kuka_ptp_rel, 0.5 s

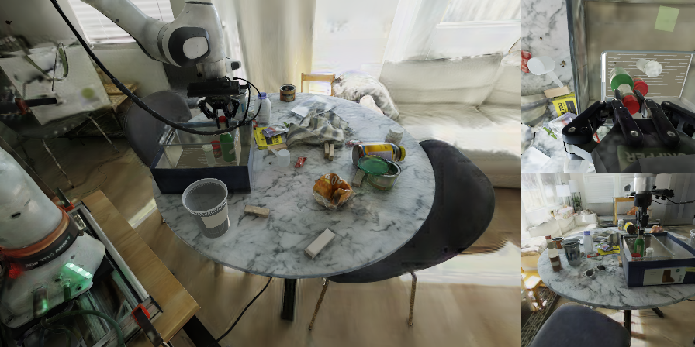R joints 11 10 -8 -127 2 138 -40, 548 22 157, 1 0 -100, -65 76 -1, 25. Camera 125 -572 576, 52 52 -68, 67 -74 -6

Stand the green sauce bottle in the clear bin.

PTP_REL {A1 -0.11, A2 0.06, A3 0.13, A4 -0.10, A5 0.06, A6 0.23, A7 -0.10}
GRIP(45.6)
